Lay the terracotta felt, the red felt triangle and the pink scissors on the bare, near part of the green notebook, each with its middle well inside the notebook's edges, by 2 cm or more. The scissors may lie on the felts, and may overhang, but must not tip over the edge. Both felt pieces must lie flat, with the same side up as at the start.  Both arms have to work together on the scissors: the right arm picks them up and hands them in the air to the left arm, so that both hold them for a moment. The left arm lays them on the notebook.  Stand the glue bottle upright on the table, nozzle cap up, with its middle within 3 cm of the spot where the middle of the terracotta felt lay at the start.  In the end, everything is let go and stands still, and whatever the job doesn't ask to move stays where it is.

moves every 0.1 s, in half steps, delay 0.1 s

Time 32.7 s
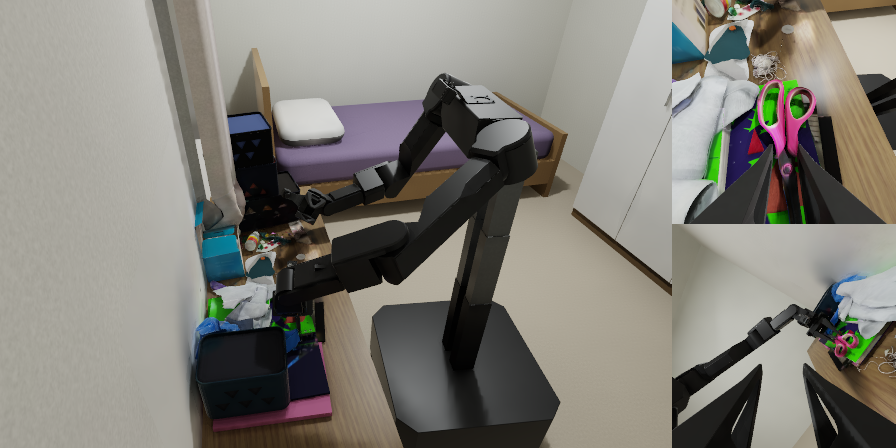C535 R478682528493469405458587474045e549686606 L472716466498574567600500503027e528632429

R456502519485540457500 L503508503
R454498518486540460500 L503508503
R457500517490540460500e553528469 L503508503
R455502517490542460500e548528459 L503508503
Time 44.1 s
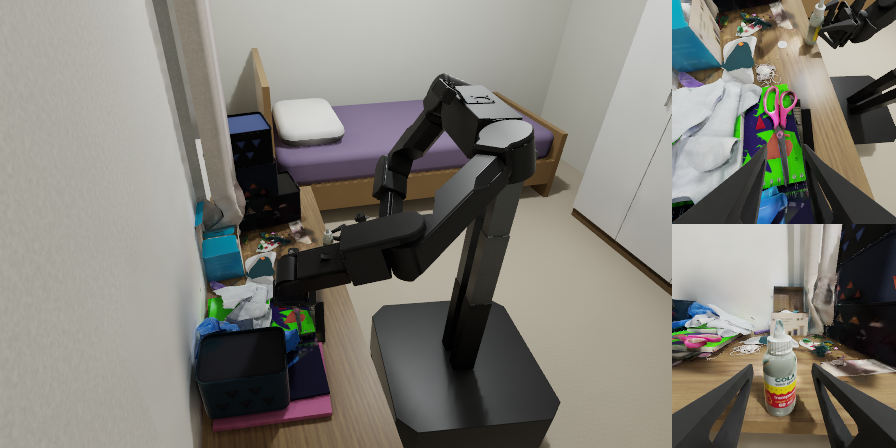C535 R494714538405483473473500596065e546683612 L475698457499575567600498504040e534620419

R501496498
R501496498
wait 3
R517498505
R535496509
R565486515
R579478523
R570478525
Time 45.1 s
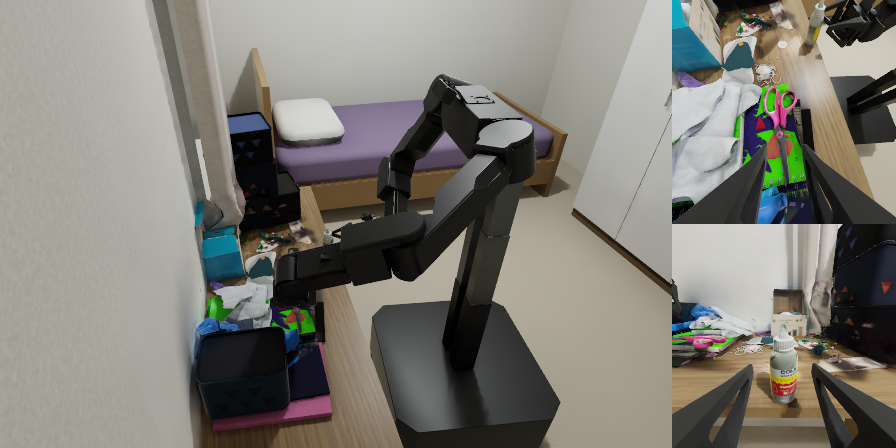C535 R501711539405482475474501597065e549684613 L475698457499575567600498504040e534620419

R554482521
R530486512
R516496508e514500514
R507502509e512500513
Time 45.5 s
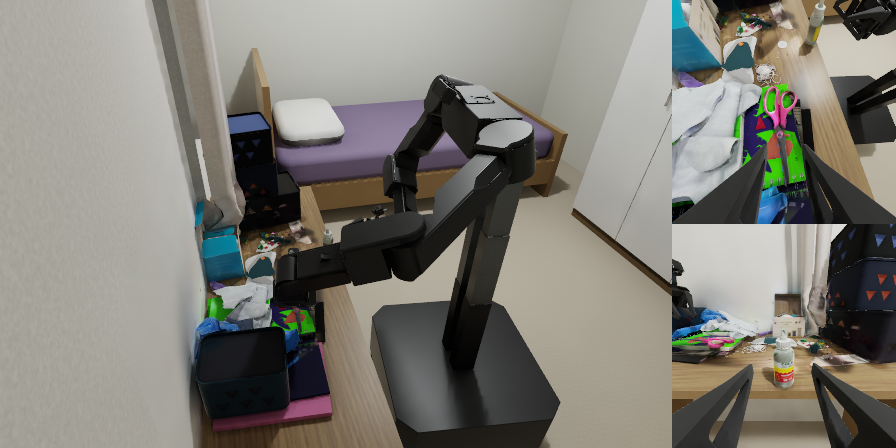C535 R509708541405482474473502596065e553684617 L475698457499575567600498504040e534620419

R505506515
R498500516
R498498516
R497500512
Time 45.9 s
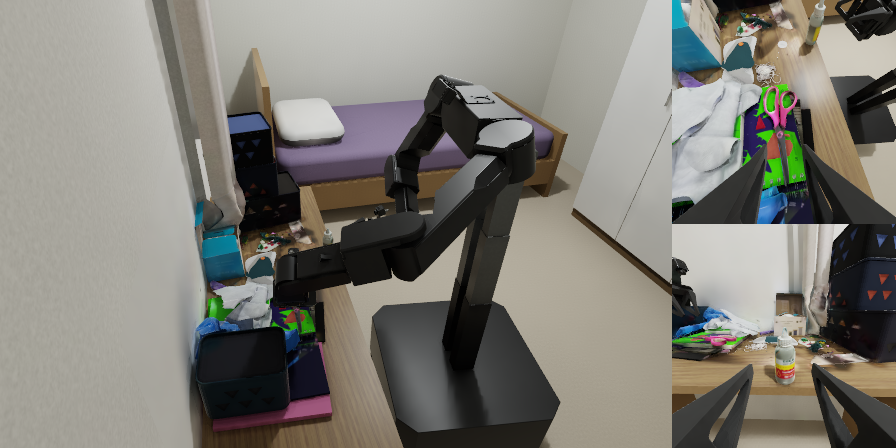C535 R510709541405483473473501596065e555685617 L475698457499575567600498504040e534620419

R500498504
hold
hold
hold
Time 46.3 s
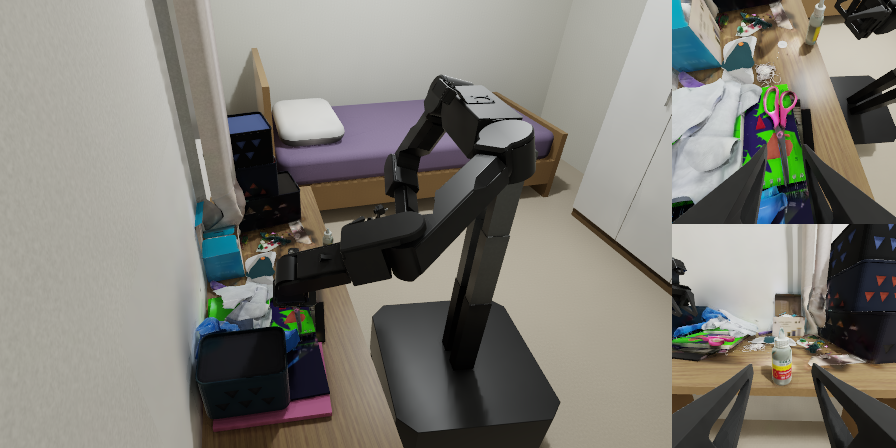C535 R510708542405483473473501596065e555684618 L475698457499575567600498504040e534620419

hold
hold
hold
hold
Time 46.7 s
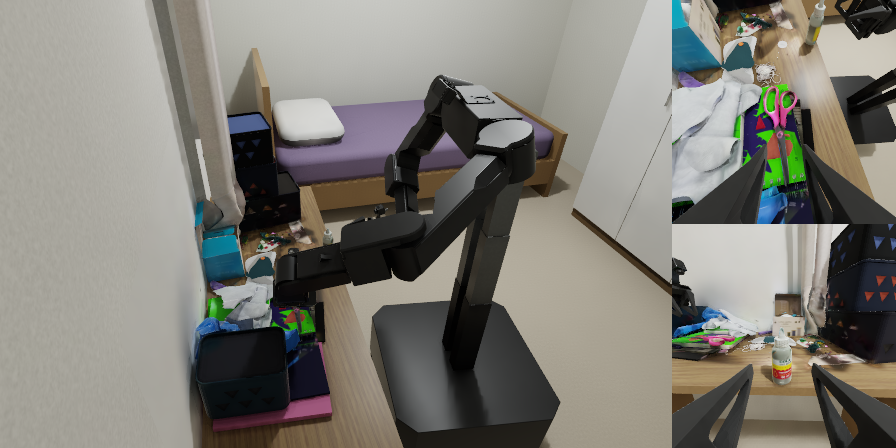C535 R510709542405483473473501596065e555684618 L475698457499575567600498504040e534620419

hold
hold
hold
hold
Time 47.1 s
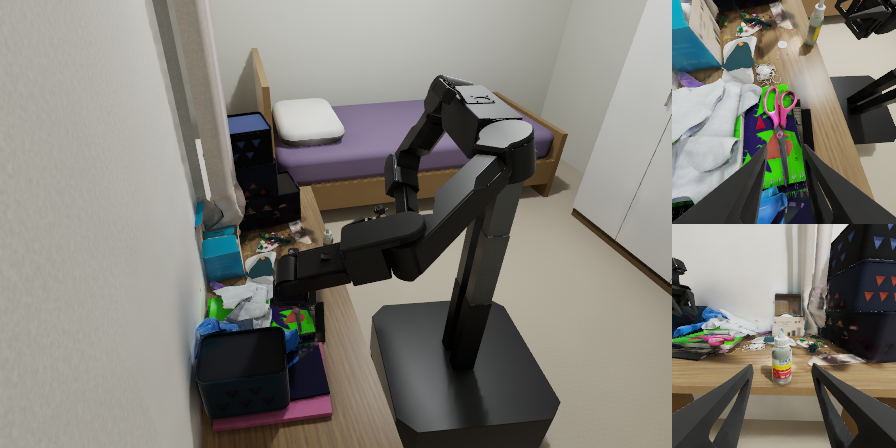C535 R510709542405483473473501596065e555684618 L475698457499575567600498504040e534620419

hold
hold
hold
hold
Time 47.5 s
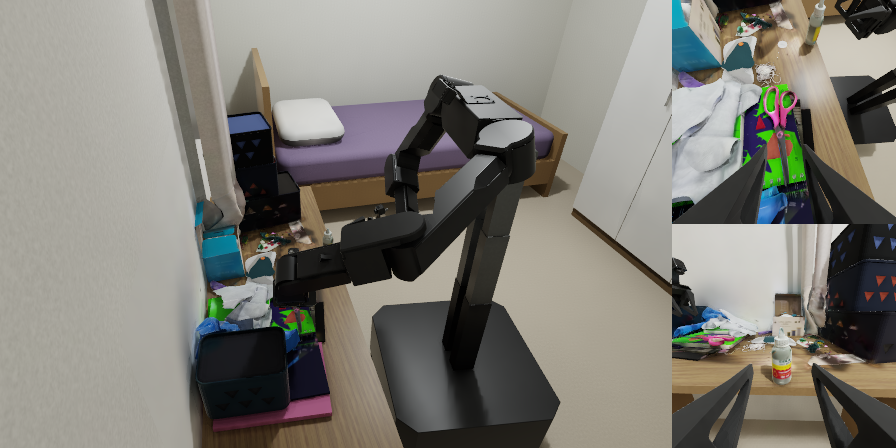C535 R510709542405483473473501596065e555684618 L475698457499575567600498504040e534620419

done
